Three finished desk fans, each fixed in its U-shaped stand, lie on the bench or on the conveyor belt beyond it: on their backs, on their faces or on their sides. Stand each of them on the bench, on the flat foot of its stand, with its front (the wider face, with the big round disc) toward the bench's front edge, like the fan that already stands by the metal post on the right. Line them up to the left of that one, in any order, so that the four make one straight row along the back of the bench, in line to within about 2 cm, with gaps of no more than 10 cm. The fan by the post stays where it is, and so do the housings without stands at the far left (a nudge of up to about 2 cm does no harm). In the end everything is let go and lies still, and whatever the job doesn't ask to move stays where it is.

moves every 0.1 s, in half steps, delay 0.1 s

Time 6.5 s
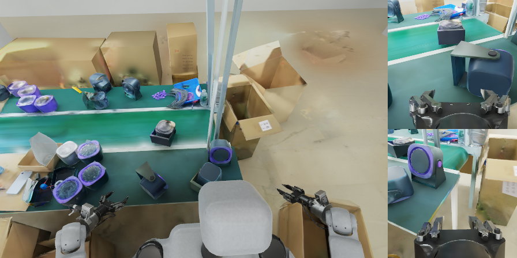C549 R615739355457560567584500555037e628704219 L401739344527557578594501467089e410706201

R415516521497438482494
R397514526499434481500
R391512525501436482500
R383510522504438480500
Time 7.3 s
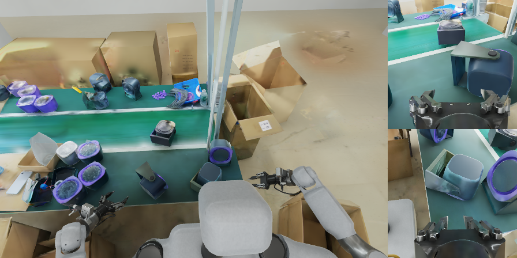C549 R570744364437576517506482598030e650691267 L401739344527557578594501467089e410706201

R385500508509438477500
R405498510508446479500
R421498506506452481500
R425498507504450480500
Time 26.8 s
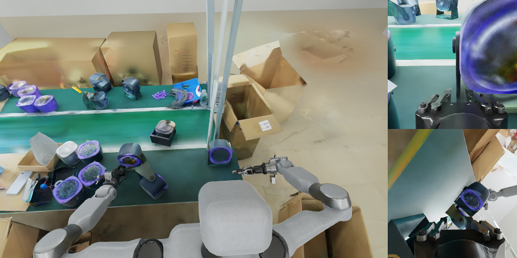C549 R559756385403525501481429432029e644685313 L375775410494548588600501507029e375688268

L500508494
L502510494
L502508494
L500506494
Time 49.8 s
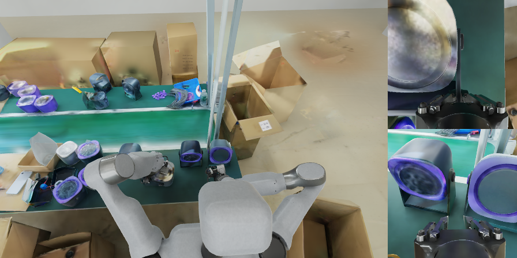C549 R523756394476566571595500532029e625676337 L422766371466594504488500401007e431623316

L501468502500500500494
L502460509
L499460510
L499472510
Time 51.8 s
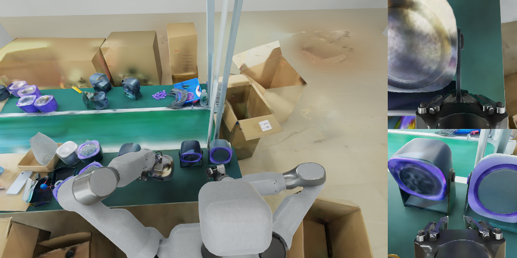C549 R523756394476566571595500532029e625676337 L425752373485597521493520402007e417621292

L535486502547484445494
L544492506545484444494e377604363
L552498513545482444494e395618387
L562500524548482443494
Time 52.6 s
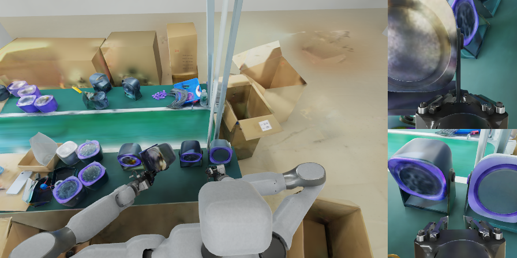C549 R523756394476566571595500532029e625676337 L445751386533552579553558439007e381667261

L565538563514466444494
L556534564507462446494
L548530570505456447494
L543528573502452449494
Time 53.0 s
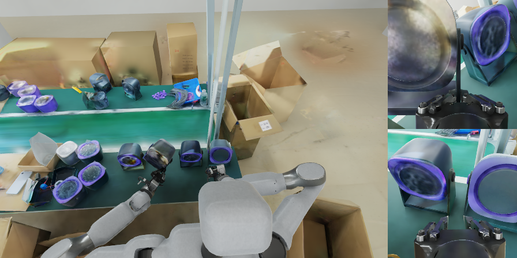C549 R523756394476566571595500532029e625676337 L455759400524536590586536463007e381713266

L538530569499452454494
L534528564499452460494e621680550
L528530554499458466494e617638548
L524536546498464472494
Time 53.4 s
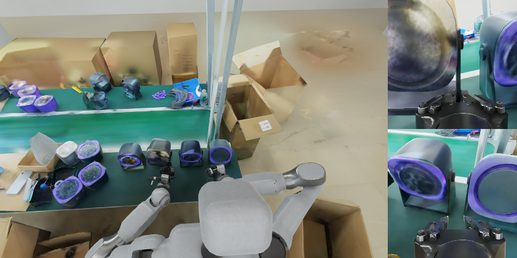C549 R523756394476566571595500532029e625676337 L460767413501533594600509496007e399749273

L513540529498478485494
L513542512500492492494
L503532503
L505524497
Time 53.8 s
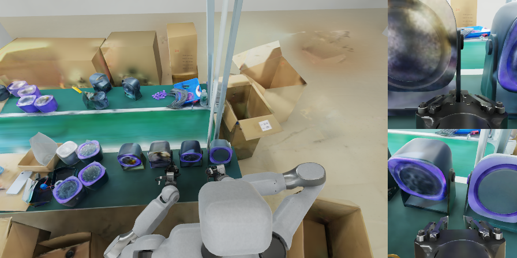C549 R523756394476566571595500532029e625676337 L461775417493535594600502507007e410759277

L505506497
L505502497
L506502495500502500524e493494504
L506500493500502500524e491492504
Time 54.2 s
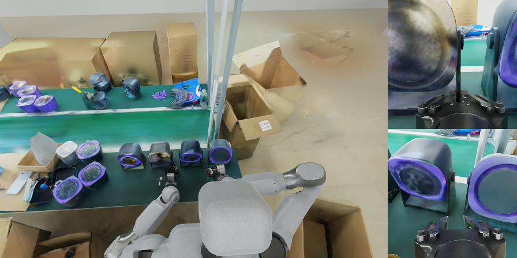C549 R523756394476566571595500532029e625676337 L461776417493534594600502507010e410759277

L506500495498500499519
L507500496498500499505
L509500496
L509500496
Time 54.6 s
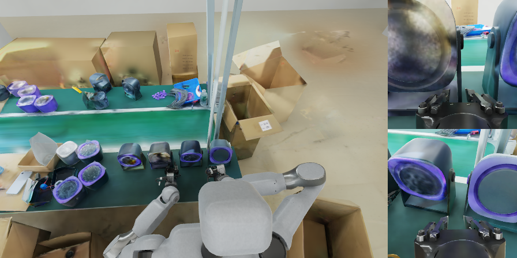C549 R523756394476566571595500532029e625676337 L461775417493534594600502507029e409758277

L507500498
L503500497
hold
hold
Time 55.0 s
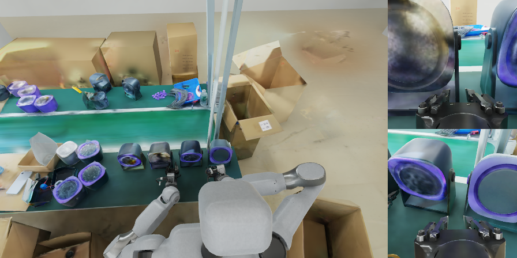C549 R523756394476566571595500532029e625676337 L461775417493534594600502507029e409758277

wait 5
L501496490
L502492478
L503482453
L504474435
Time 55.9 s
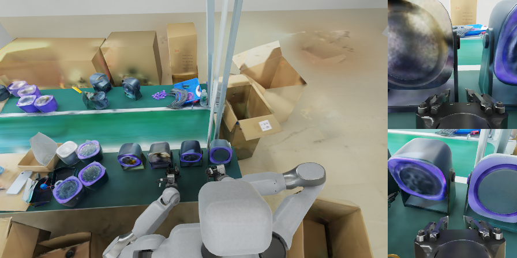C549 R523756394476566571595500532029e625676337 L462774412493535593600502507029e407757273

L507464419
L507458410
L508448421
L508442436
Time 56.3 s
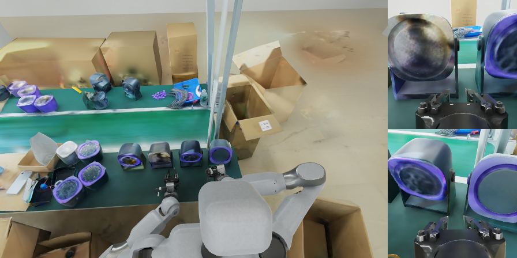C549 R523756394476566571595500532029e625676337 L463767395493535593600502507029e403754265

L505450460
L503464476
L499482489
L499492498
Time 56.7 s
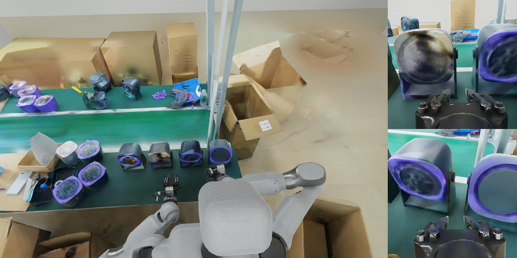C549 R523756394476566571595500532029e625676337 L464759389493535594600502507029e402752261

hold
hold
hold
hold
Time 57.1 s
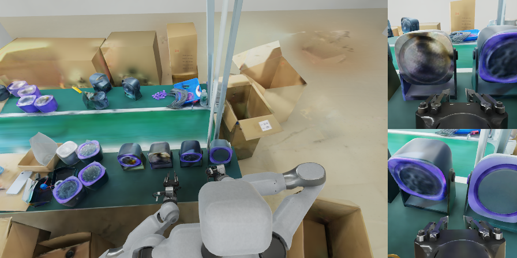C549 R523756394476566571595500532029e625676337 L464759389493535594600502507029e401752261

hold
hold
hold
hold
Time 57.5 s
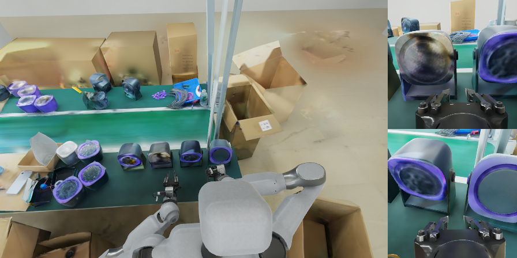C549 R523756394476566571595500532029e625676337 L464759389493535594600502507029e401752261

hold
hold
hold
hold
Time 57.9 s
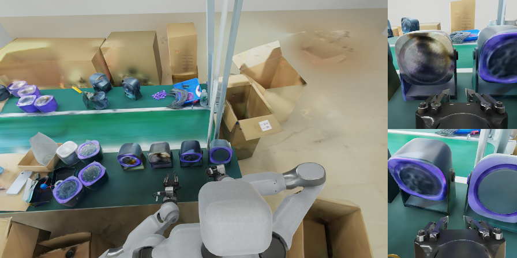C549 R523756394476566571595500532029e625676337 L464759389493535594600502507029e401752261

done
